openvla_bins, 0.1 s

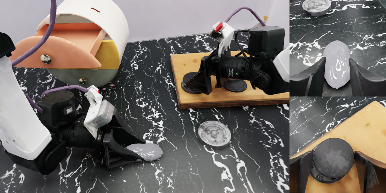R 153 -62 611, -74 -17 65, 62 -54 56, 69. L -14 120 477, 100 7 -3, -7 68 -73, 38. Camera 433, -6 -73 -68

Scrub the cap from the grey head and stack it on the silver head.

127 125 120 127 127 127 156 128 128 128 128 128 128 70
